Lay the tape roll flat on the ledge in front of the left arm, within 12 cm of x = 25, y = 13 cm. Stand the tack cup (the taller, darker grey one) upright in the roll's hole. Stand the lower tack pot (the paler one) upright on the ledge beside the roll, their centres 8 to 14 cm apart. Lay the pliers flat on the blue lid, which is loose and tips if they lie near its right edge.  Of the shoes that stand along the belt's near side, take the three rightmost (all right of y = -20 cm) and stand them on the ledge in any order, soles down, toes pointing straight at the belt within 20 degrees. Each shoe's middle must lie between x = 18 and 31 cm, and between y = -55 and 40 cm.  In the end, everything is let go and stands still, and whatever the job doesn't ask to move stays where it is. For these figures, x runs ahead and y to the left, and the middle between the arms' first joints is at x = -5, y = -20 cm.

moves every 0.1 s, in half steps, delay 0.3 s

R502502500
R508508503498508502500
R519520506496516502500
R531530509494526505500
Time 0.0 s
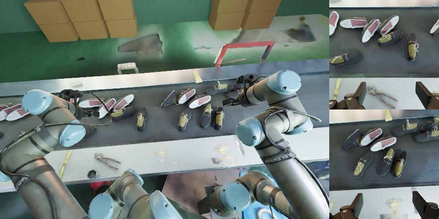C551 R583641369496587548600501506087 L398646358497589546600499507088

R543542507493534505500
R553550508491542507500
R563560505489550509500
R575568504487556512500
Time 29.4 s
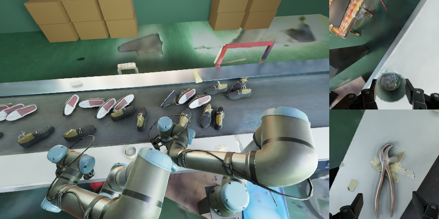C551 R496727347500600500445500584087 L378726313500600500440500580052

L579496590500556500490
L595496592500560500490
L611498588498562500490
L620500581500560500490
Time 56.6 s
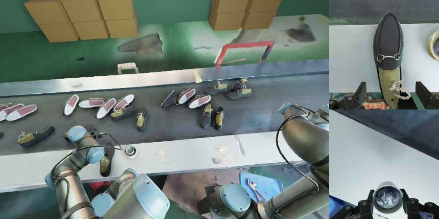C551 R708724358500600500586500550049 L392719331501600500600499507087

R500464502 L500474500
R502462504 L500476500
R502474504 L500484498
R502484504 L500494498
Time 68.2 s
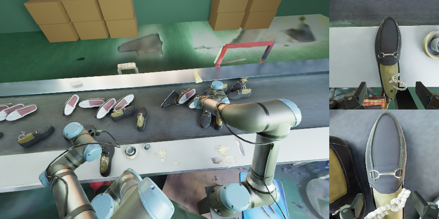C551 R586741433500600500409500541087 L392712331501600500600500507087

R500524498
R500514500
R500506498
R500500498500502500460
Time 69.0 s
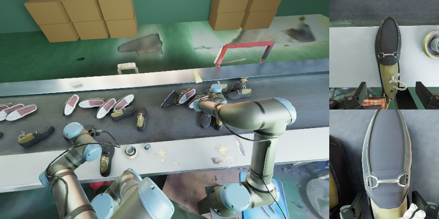C551 R586749433500600500409500541079 L392712331501600500600500507087

R498490500500500500460
R498478502
R498468504
R498462504
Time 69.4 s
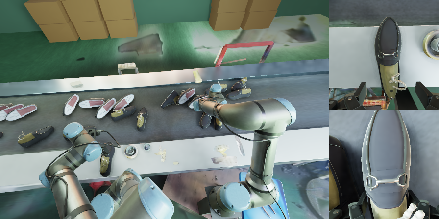C551 R587748433500600499409500541072 L392712331501600500600500507087

R500464504
R500464502
R498462504
R498462502
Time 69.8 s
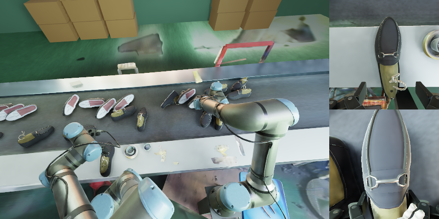C551 R586744433500600499409500541072 L392712331501600500600500507087

R498464504
R500464502
R498464502
R498462502
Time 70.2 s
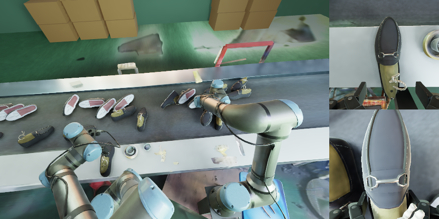C551 R586738433500600499409500541072 L392712331501600500600500507087

R498462502
R498462504
R500464502
R498464504
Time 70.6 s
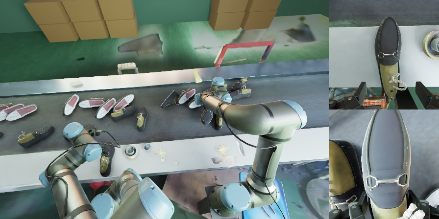C551 R586733433500600499409500541072 L392712331501600500600500507087

R500464502
R498462504
R500462502
R498462502
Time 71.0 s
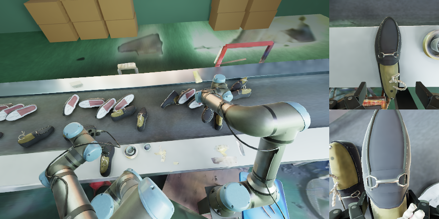C551 R586727433500600499409500541072 L392712331500600500600500507087

R500464502
R498476502
R500486502
R500494502
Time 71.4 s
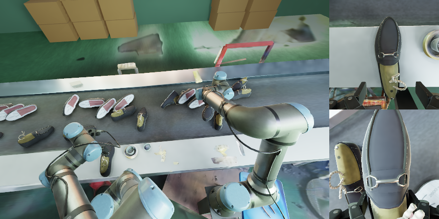C551 R586721433500600499409500541072 L392712331500600500600500507087

R500494502
R500496502
R500496502
R500496502
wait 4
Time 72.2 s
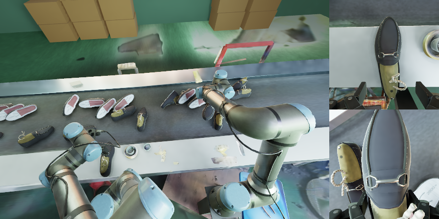C551 R586719433500600499409500541072 L392712331500600500600500507087

R498500498
R492500497500494500490
R485500492500488500490
R476500485500480500490
R469500479500474500490
R461500476498468500490
R454502471498462500490
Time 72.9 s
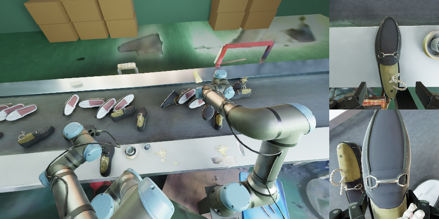C551 R585719433500600500407500537072 L392712331500600500600500507087

R448500466498456500490
R445502460498450500490
R441500456498446500490
R438502451498442500490
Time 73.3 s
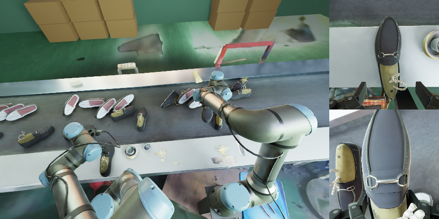C551 R578718428500600500402500518072 L392712331500600500600500507087

R436502447500438500490
R437504443498434500490
R437504439498430500490
R436504435498428500490
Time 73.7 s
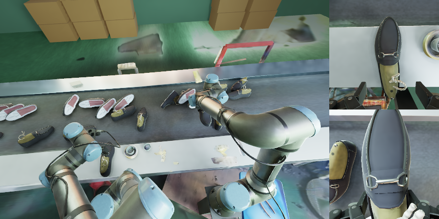C551 R569718422500600499401500489072 L392712331500600500600500507087

R438506431498426500490
R440508428498424500490
R441508424498420500490
R445510422500420500490
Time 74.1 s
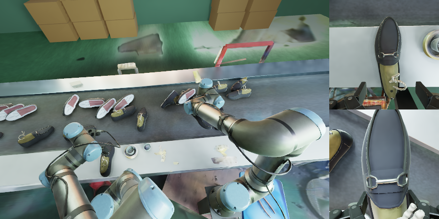C551 R556718410500600498418499443072 L392712331500600500600500507087

R449510419500420500490
R453512419498418500490
R457514418498418500490
R460516418498418500490
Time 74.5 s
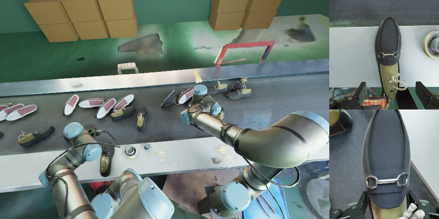C551 R546719397501600498454499411072 L392712331500600500600500507087

R465516419500418500490
R469516421498418500490
R473518421498420500490
R477520422498422500490
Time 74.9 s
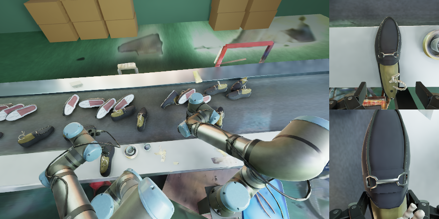C551 R538722382502600499504499400072 L392712331500600500600500507087

R481520424500424502490
R486520429500426502490
R488520431500430500490
R493520434498432500490
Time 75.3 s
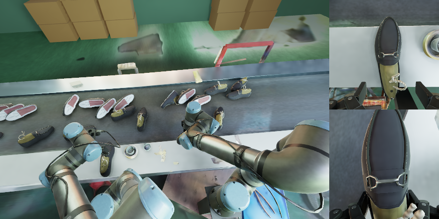C551 R533724368502600499552498414072 L392712331500600500600500507087

R495520438498434500490
R498520444498438500490
R498520448500442500490
R501520452500448500490
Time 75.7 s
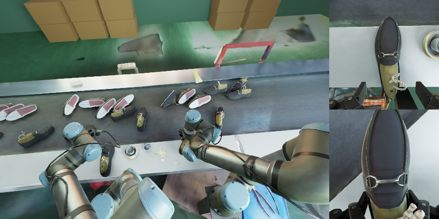C551 R531727356501600500583499445072 L392712331500600500600500507087

R503518455500452502490
R504518461500458500490
R504514467498464500490
R503514472498470500490
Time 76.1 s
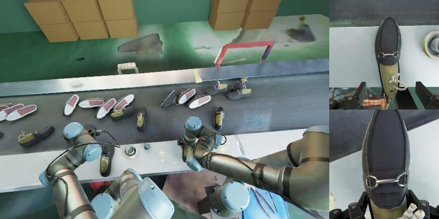C551 R531731347501600500597499478072 L392712331500600500600500507087

R503510477498474500490
R502510482500480500490
R503506490500488500490
R503506494
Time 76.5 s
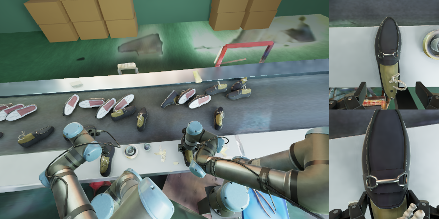C551 R531733342500600500600500499072 L392712331500600500600500507087

R502504498
R502504498
R502504498
R502502498
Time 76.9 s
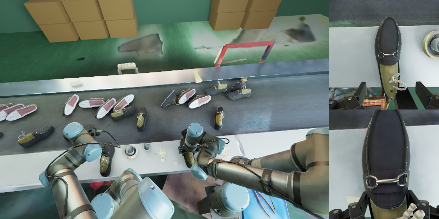C551 R531733340500600500600500506072 L392712331500600500600500507087

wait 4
R500510500
R500518500
R500522500
R500520500
R500516500
R500512500
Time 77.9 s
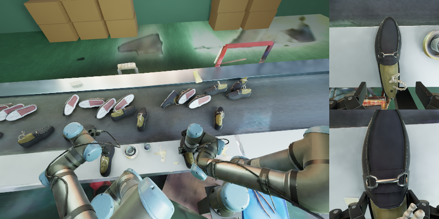C551 R532736340500600500600500507072 L392712331500600500600500507087

R500506500
hold
R502500500500500500516
R500500500500500500516
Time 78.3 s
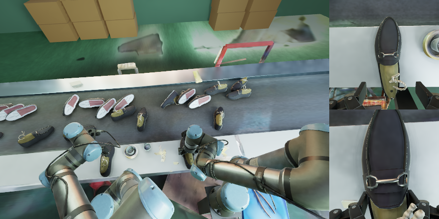C551 R532738340500600500600500507072 L392712331500600500600500507087

R500500500500500500516
R500500500500500500512
R500488500
R500476500
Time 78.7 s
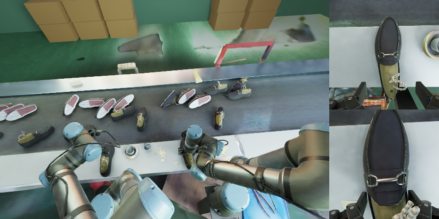C551 R532738340500600500600500507076 L392712331500600500600500507087

R500466500
R500466500
R500466500
R498466500
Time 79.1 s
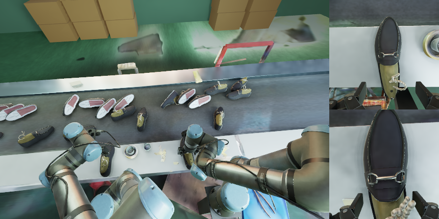C551 R532736340500600500600500507087 L392712331500600500600500507087

R498466500
R498466500
R498466500
R498466500
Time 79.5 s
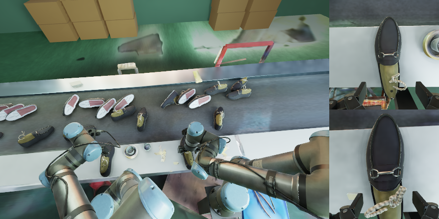C551 R532730340500600500600500507087 L392712331500600500600500507087

R500466500
R500466502
R500466502
R498466502
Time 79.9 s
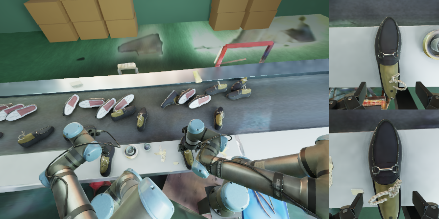C551 R532725340500600500600500507087 L392712331500600500600500507087

R498478500
R498490500
hold
hold
